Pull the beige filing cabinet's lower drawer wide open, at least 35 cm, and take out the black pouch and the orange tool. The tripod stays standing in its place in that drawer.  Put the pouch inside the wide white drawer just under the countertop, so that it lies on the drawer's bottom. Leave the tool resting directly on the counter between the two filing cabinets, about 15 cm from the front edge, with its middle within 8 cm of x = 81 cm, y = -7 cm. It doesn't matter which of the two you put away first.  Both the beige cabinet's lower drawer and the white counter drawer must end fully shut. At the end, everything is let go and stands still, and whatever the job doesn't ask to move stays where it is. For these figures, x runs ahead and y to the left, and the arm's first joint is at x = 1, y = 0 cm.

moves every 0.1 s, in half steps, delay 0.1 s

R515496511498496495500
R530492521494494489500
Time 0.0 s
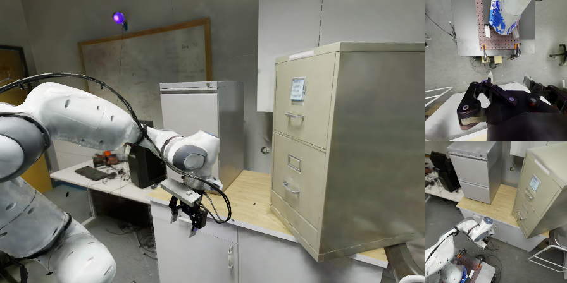C515 R469623412469595493423479560080e405521342

R570482549485484474493
R606474573478476460493
R634466598473472452490
R646464612470472448495
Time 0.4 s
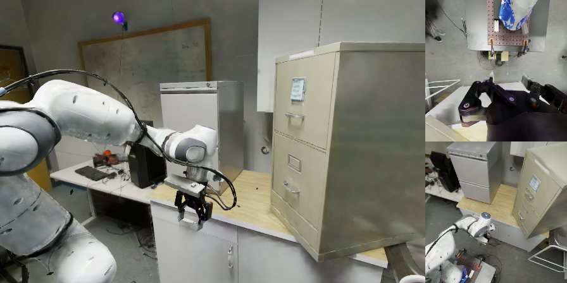C515 R478621417483598486416493554072e408520346

R654464618468472447491
R659466617468472447495
R661466618468472447492
R661464618469472446495
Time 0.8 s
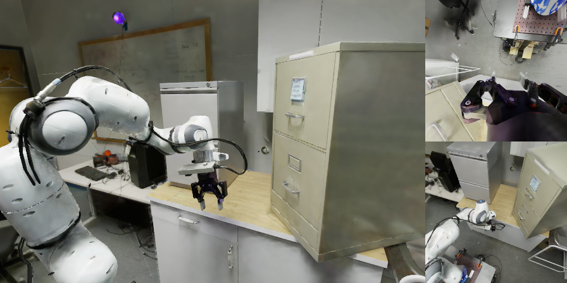C515 R499615433515595472411525537062e417519361

R660462620469474446490
R657462621471474444494
R657462623473472445490
R657462623473472445495
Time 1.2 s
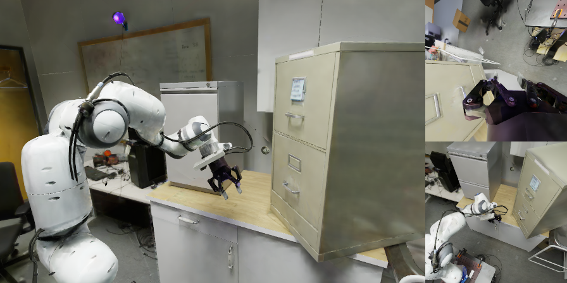C515 R521610448546581463418554516051e426522377

R653462621475472446492
R651462620475474446500
R633466606478478454492
R617470593482482460500
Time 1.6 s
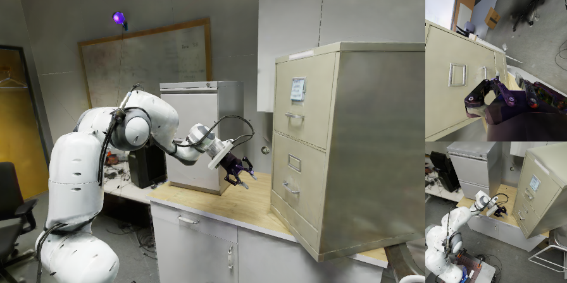C515 R542604464571559463435575494042e434528391

R590476571489486469500
R566478554494490478500
R542482535497496486500
R526484522499498491500
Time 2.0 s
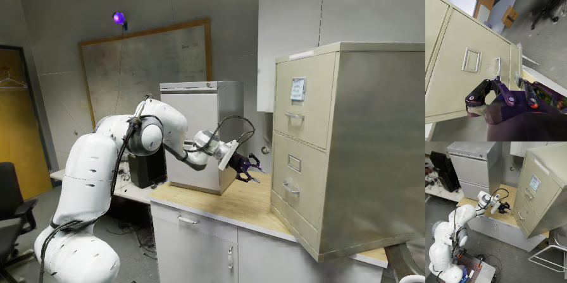C515 R553603472581546464446583484039e439533400

R517486516500500494500
R513488510
R511490509
R510490507
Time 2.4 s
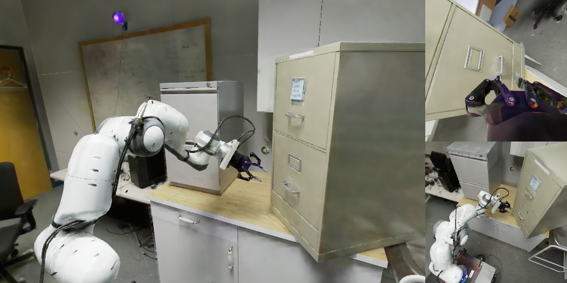C515 R555602474583544465448584483039e440535401

R508494506
R507496503
R504498502
hold
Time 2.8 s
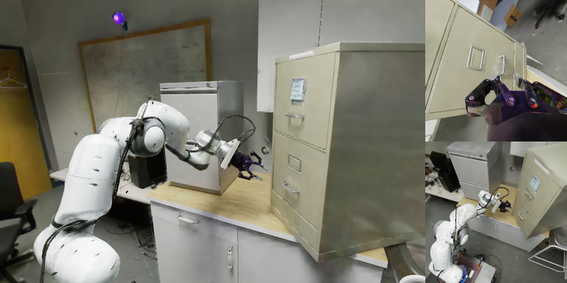C515 R556601475583543465449584483039e440535402

hold
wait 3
R510506491
R521514485500504500500
R544528473500506500500
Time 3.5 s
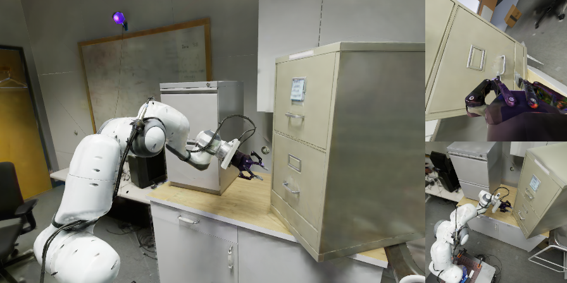C515 R557601475583543465449585483039e441536402

R562540466502510501500
R565540469502508501500
R571542471502508501500
R568542477504506502500
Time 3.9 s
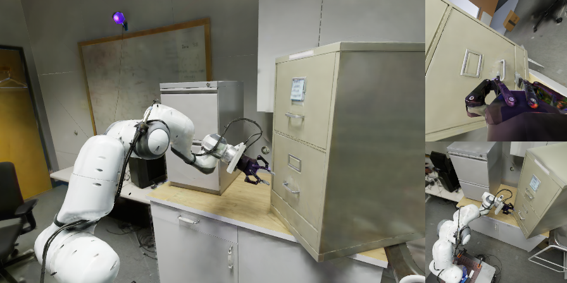C515 R564605469581542460449585485039e444538404

R553532488
R549530492
R544526495
R534520497
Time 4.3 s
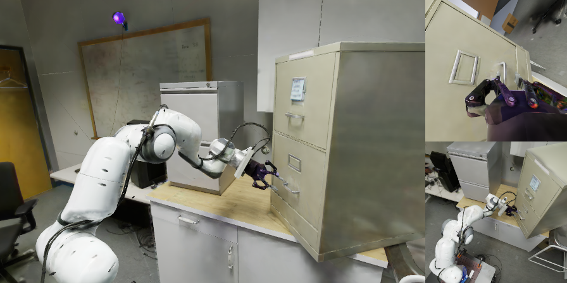C515 R571609465580541457449585487039e447542406

R533518494
R530518495
R530516495
R528516496
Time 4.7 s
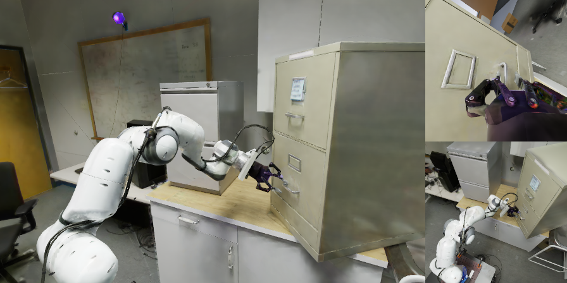C515 R575611464580541457449585487039e449543406

R524514499
R524514499
R524514499
R525514498
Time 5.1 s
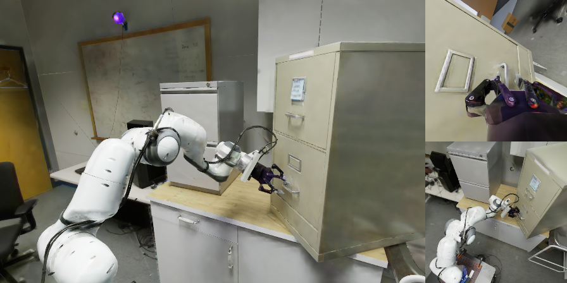C515 R578613463580542457449585487039e451544406

R520512500
R516510503
R511508505503496503461
R510506507503496503461
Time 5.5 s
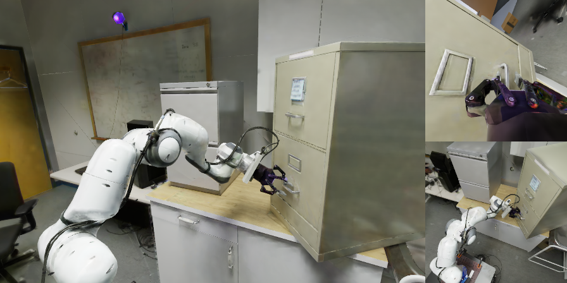C515 R579613462580542457449585488038e451545406

R509506504503496503465
R509506504503496503473
R507506503501496503481
R504508500501498503488
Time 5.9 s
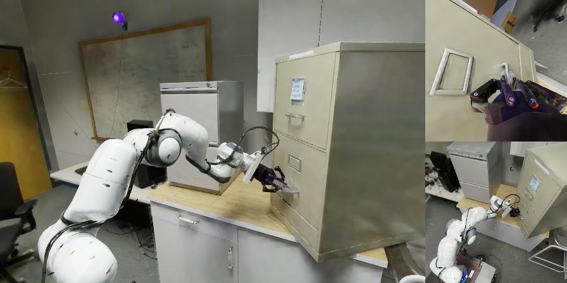C515 R580613462580542458449585488013e452545406

R506508500501498503488
R504508500501498503488
R504508500
R504508500
R504508500
R504508500
R504508500
R504508500
R504508500
R504508500
R504506500
R504508500
R506506500
R504508500
R486506496
R466508492
R419508481500500506490
R372508468498500506490
R323508456497502507490
R286508446495504511490
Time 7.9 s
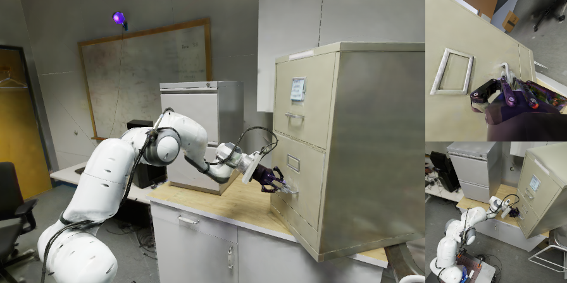C515 R577613462581541458450586487013e450543405

R261508440495506511490
R249506437495506513490
R245506435496504514490
R249506437496504514490
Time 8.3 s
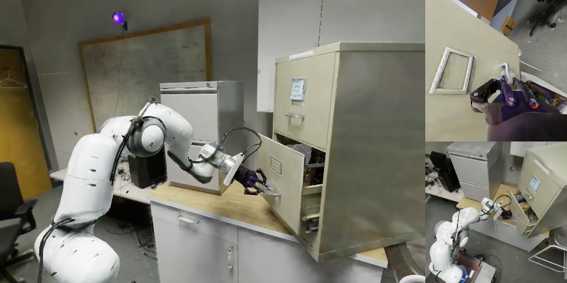C515 R555613457580541456448585486013e440533398

R253506437496504514490
R258506436497504512490
R262506436497504512490
R266506438497502512490
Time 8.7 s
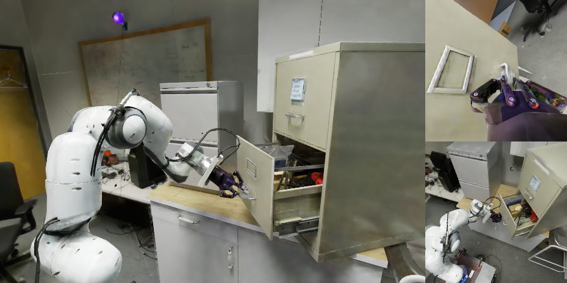C515 R529613451577543453446583486013e429526389

R268506437497502512490
R270506437498502510490
R275504437498502510490
R277504438498502510490
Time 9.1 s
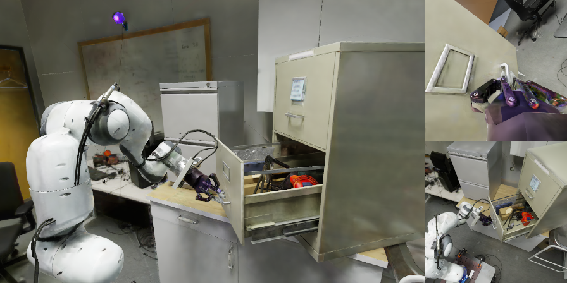C515 R503613445575544452443581485013e421521380

R296504442498502510490
R316504446498502510490
R356504454499502508490
R390504462500502506490
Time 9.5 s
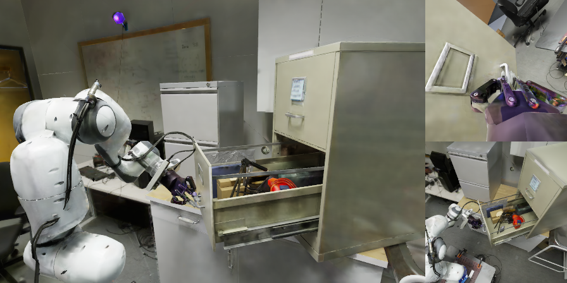C515 R480613439574545450441579485013e415519373

R426504471500502506490
R449504476
R461504479500502504522
R464504478500502504522
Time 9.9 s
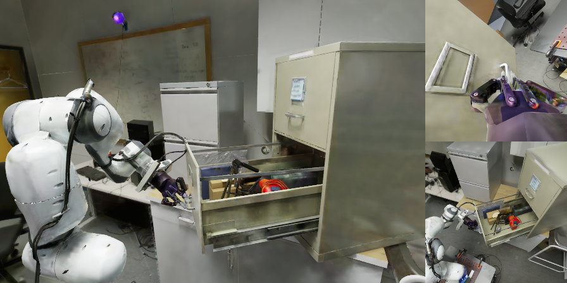C515 R473613438574546450441579484013e413519371

R464504478500502504521
R473500478501502503513
R482498475501502503505
R490496478
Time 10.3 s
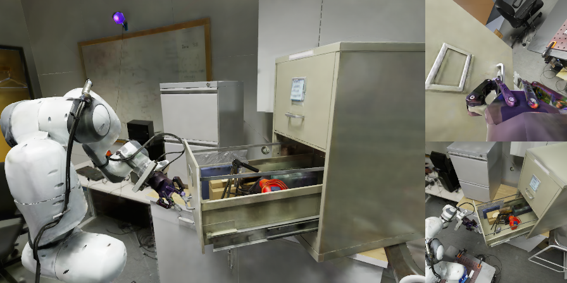C515 R469614438573547451439578485035e412519370

R493498482
R497500488
R502502494
R504502500
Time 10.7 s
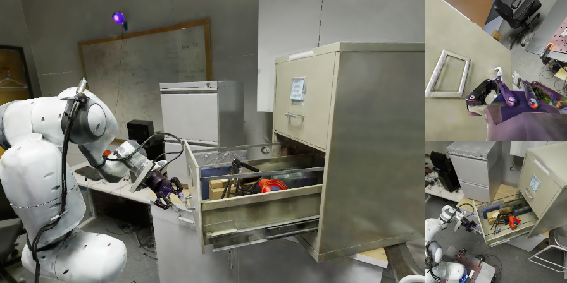C515 R467614435572548450438577486035e411519367

R506502502
R506502502
R506502502
R506502502
R506502502
R506502502
R506502502
R506502502
R506502502
R506502502
R494486508
R483470515
R463424526505498504500
R445380538511496511500
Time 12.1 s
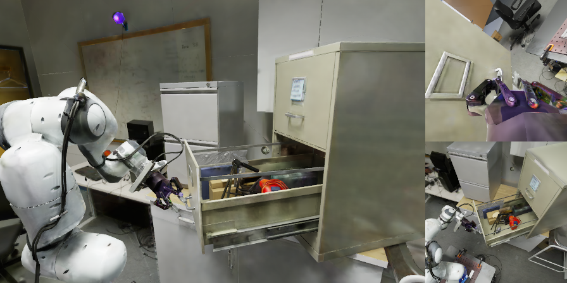C515 R467613435572547450439578486035e411519366

R436340544519490521500
R437314541526486531500
R442302534531484535500
R444302529533484536500
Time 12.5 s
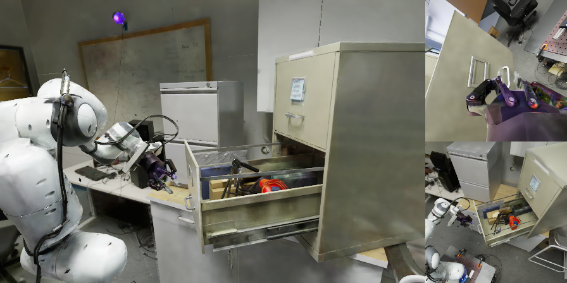C515 R460593441569557456433574490035e409519359

R450306526532482537500
R456312527532482537500
R506332518530478541509
R551350508527474544509
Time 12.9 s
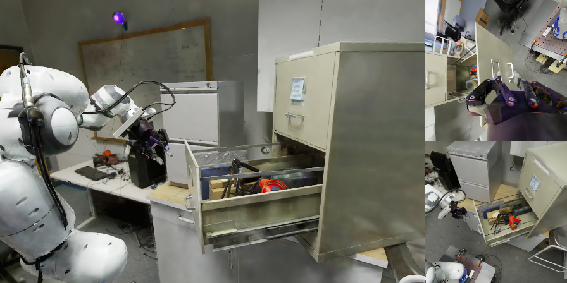C515 R455566445561574472422563497036e407520346

R605394492523472542517
R641432486520470539510
R660458481520470535519
R664470478519470532511
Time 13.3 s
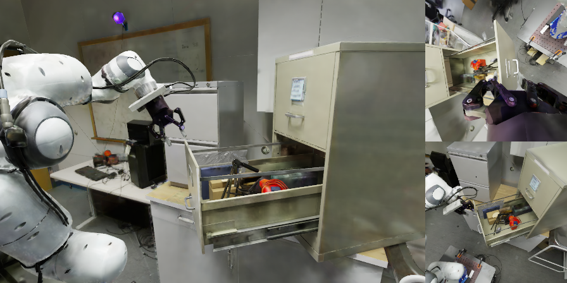C515 R467551442549586485413549494053e410521341

R663474484518470529521
R663474489517472527512
R667482506515474521515
R673490523515478517509
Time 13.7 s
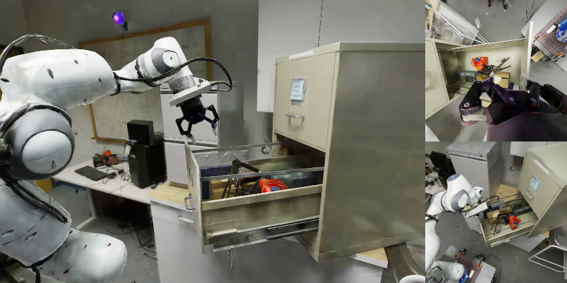C515 R496550435533594498406533487073e415521340

R677504544511482511500
R679514560506486507500
R677522570503490503500
R674526576500494500500
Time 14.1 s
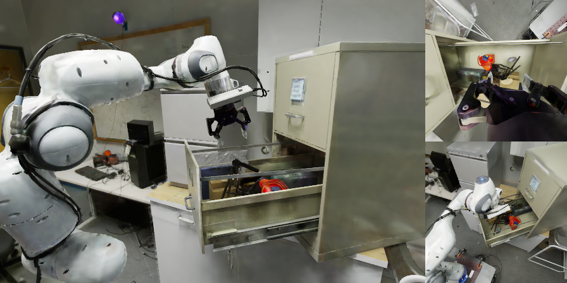C515 R521553437525597506405525482080e423520352

R657520571500494496500
R641514566498494495500
R607500554499494493500
R582490543499494493500
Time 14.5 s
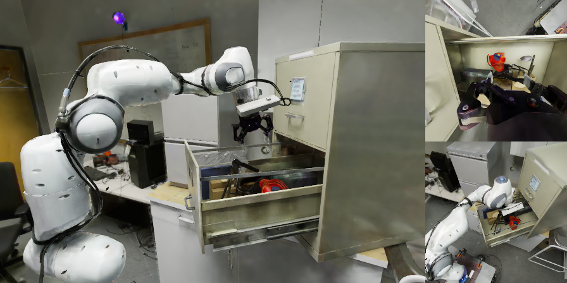C515 R539560443522597506404523482080e430521370

R551480533500494494500
R531474524502494494500
R517472516502494494500
R510472513503494497500
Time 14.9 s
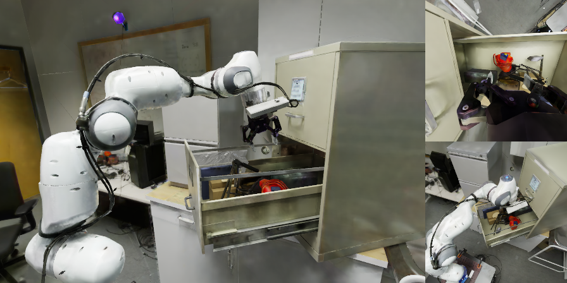C515 R549562447524597505405524482080e435524381

R506474511503494497500
R505478509503494497500
R504484506
R502490505
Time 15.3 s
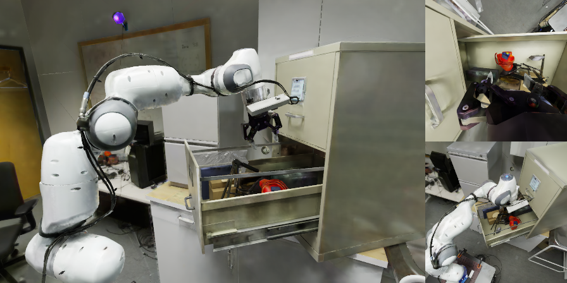C515 R549560448525597507405526481080e435524381

R501496503
hold
hold
hold
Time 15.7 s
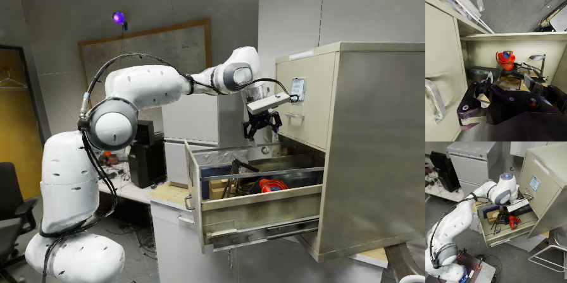C515 R550559449525597507406526480080e435524381

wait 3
R500514500
R501530503499500502500
R506572502497502503500
R510610507495504502500
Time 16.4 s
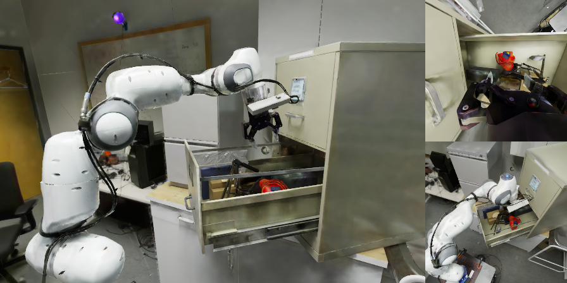C515 R550561449524597506405525480080e435525382

R516636509495504502500
R516648509495506502500
R512632507497506501500
R507612509
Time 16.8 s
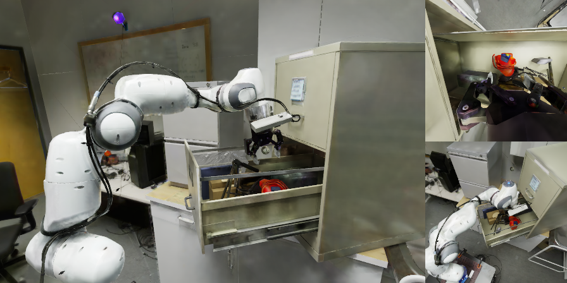C515 R552579449522598502405522479080e436526384

R501578509503506499500
R495552511
R493528512504504500500
R491514511505504498500
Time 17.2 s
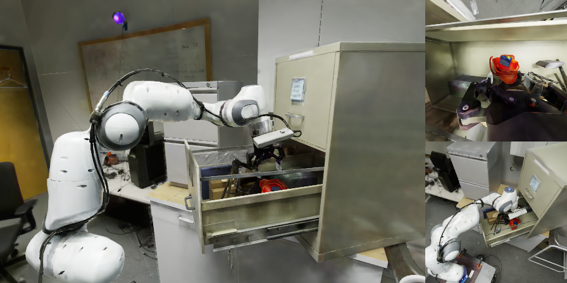C515 R554591449521598499404520479080e437527387

R493506512505504498500
R493506510505504498500
R493506510505504498500
R493506512505504498500
R492506509
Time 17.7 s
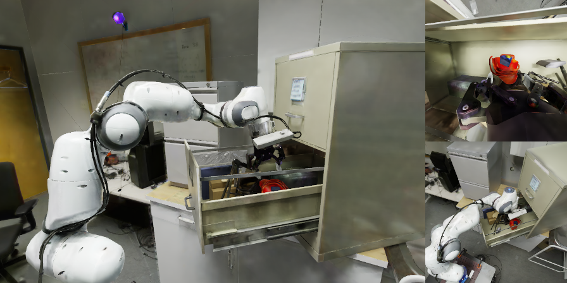C515 R554592449521598500404521480080e437527387

R491504505
R492500499
R493496495
R496494494
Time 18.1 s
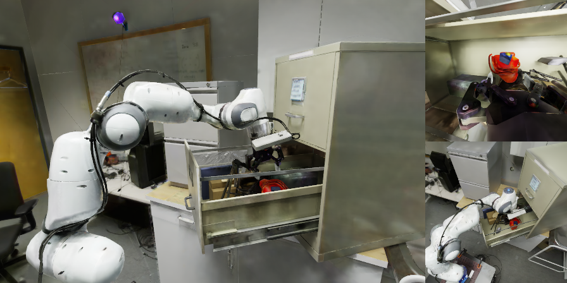C515 R553593451521598501404521482080e437527386

R498496495
hold
hold
R503502499
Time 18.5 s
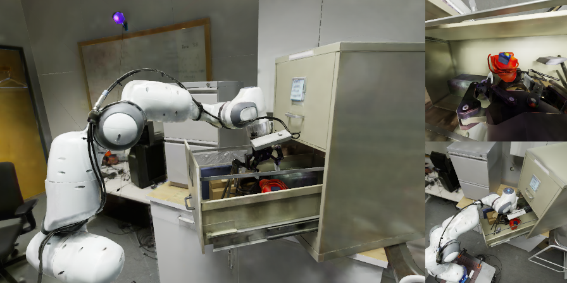C515 R552592450521598502404521482080e437526385

hold
hold
hold
hold
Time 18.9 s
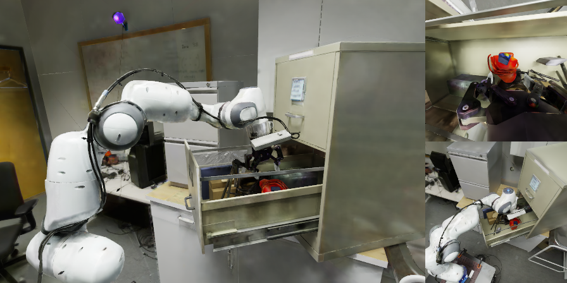C515 R552592450521598501404521482080e437526385

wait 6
R506518500
R510534502498498499500
R513552501
R513560499
R512550498
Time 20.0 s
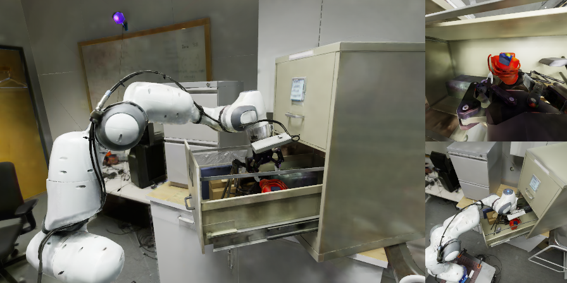C515 R554596450522597500404522481080e437526386

R509542499
R506534500
R503530503
R503528503506496502500
